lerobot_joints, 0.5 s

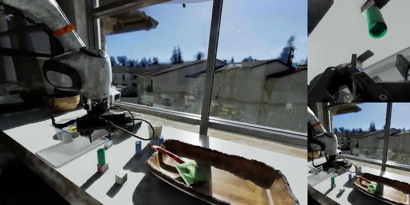R joints -73 -10 76 -157 71 153 -115, 412 22 120, 22 30 -93, -79 61 1, 67. Camera 89 -414 389, 84 49 -22, 51 -86 2
{"j1.pos": -72.8, "j2.pos": -10.0, "j3.pos": 76.0, "j4.pos": -156.8, "j5.pos": 71.4, "j6.pos": 153.0, "j7.pos": -114.6, "grip.pos": 75}

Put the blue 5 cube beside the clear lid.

{"j1.pos": -72.6, "j2.pos": -10.6, "j3.pos": 75.9, "j4.pos": -156.6, "j5.pos": 71.3, "j6.pos": 152.4, "j7.pos": -114.3, "grip.pos": 75}
